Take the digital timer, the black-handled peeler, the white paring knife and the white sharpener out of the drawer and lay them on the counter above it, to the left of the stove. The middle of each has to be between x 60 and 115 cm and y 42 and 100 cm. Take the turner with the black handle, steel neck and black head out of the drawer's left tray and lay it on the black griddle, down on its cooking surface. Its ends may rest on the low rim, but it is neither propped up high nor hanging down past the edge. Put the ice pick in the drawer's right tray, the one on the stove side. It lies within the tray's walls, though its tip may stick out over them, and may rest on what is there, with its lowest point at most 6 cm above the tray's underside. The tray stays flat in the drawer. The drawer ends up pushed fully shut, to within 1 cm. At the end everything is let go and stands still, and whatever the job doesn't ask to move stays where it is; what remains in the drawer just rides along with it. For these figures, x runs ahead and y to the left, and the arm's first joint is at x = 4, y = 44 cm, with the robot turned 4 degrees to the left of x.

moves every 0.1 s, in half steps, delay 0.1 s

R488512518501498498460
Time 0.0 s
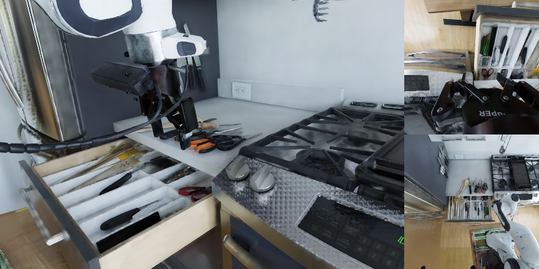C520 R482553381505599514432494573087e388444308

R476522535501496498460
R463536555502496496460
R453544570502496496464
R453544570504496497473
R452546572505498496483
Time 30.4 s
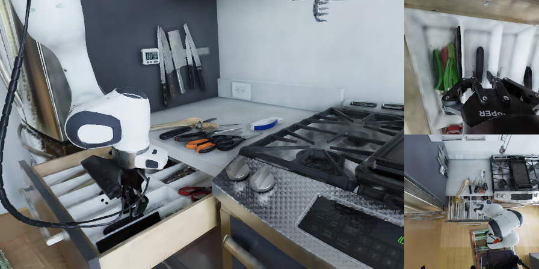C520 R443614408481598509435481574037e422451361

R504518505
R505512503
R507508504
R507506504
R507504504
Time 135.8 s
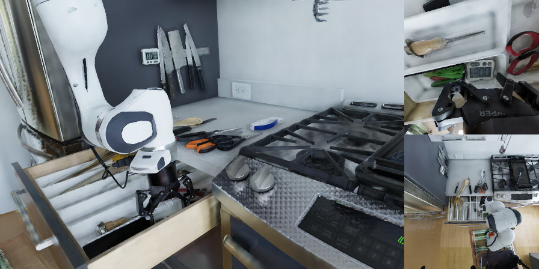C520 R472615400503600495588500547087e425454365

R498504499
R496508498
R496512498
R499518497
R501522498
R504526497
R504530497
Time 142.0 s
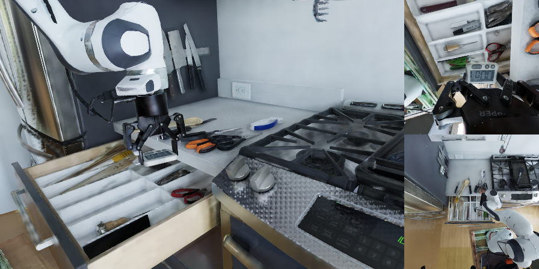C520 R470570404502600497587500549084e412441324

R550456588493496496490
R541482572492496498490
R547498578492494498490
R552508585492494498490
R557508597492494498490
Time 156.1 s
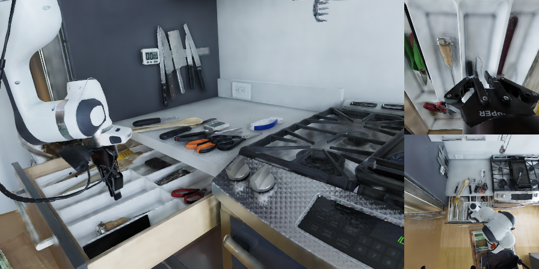C520 R428610429506600504435501576025e411451366

R497494496
R497494496
R497494496
R497494496
R497494496
R497494496
R498494495
R500506496500504500500
R501520494500506500500
R501520494
R500528496
R499534497
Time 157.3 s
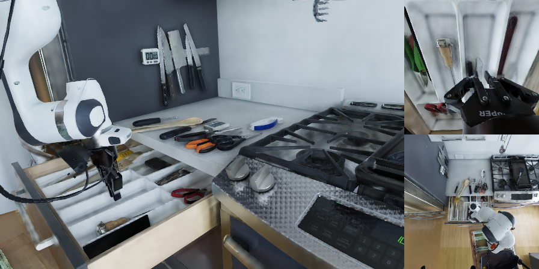C520 R428610429506600505436500577025e411452366

R500536500
R500536500
R502536501
R503534504
R504532505
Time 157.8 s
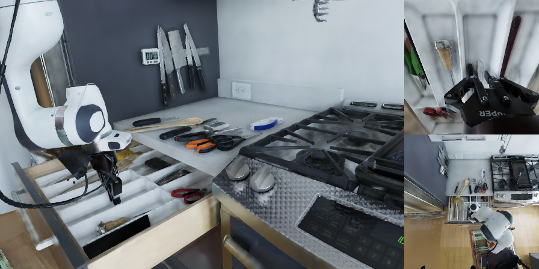C520 R428613428506600505436500577025e411453368

R503530506
R503528506
R504526509
R504524509
R504520509
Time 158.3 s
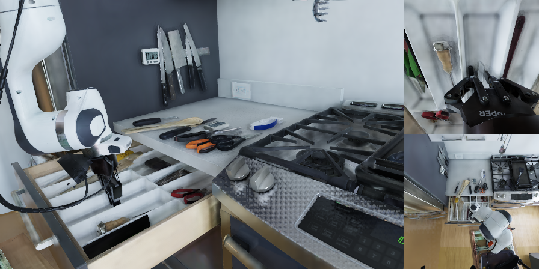C520 R428616427506600505436500577025e411454370

R505518512
R505518512
R505518512
R504516509
R502514505
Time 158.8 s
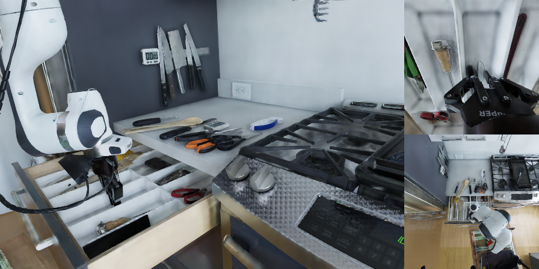C520 R428617428506600505436500577025e411455372

R501508503
hold
hold
R501496498
R499496497
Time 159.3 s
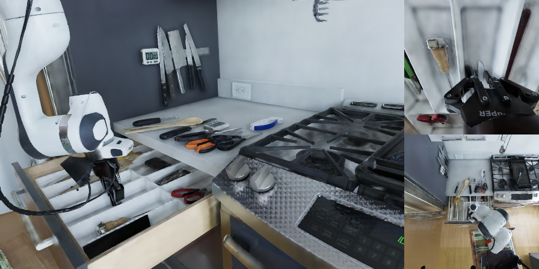C520 R428619429506600504436501577025e411457374

R499496497
R499496497
R499496497
R499496497
R499496497
R499496497
R499496497500500500474
R499496497500500500474
R499496497500500500477
R499496497500500500485
R499496497500500500485
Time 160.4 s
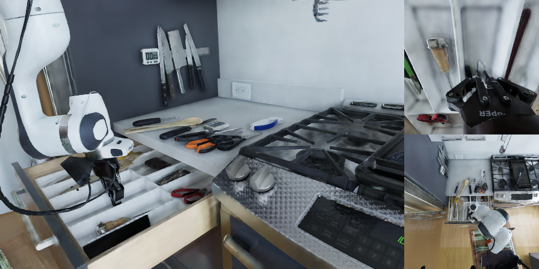C520 R428618429506600505436500577015e411457374

R499496497500500500485
R499498497
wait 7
R496480498
R495462497
R492442493
R493428492
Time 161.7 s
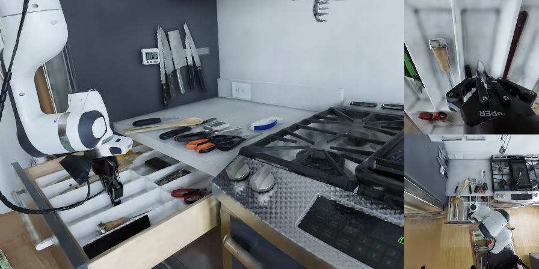C520 R428616429506600505436500577015e411455371

R492406489
R495390488
R493364487
R493346487
R491334495
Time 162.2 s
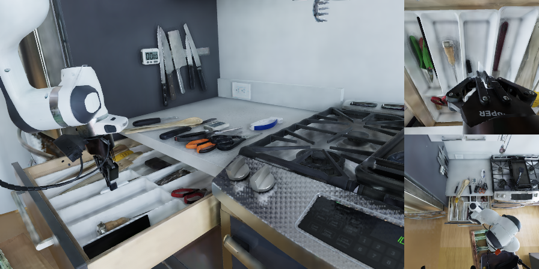C520 R427599429507600504437501578015e409447355

R491328504
R492340532
R494352561
R496392587503498504490
R500430600
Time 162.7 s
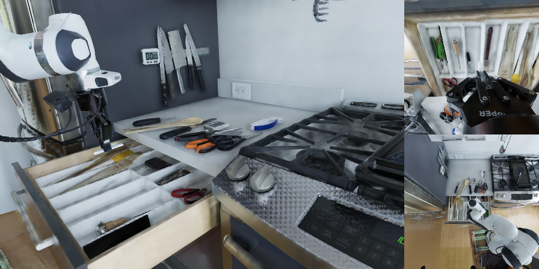C520 R428569432508599506438500578015e407441331

R501460607500498504490
R500486589
R500502596495498504490
R501510603495498504490
R502512615497498505490
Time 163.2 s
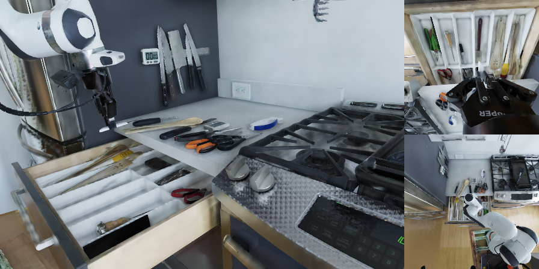C520 R429560446509599509439498579015e407442335

R499514599497498505490
R498516604497498505490
R498516608495496504490
R500514618497496505490
R498516601497496505490
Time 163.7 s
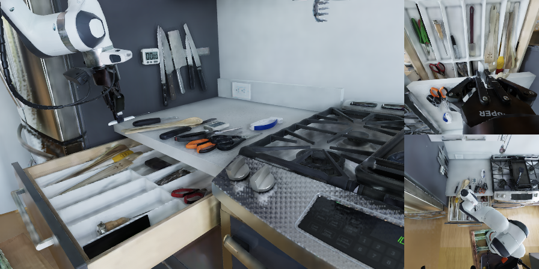C520 R431559461509599510440498580015e407444348

R498518604497498505490
R499520606497498505490
R500518618497498505490
R497518603497498505490
R496522605499498506490
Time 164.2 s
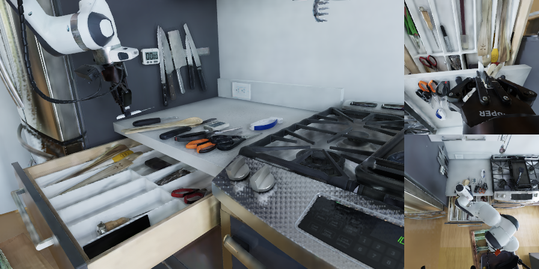C520 R433559476510599511440497580015e408448360

R496522609499498506490
R498522617499498506490
R496522600498498508490
R497524606498498508490
R498526608498498508490
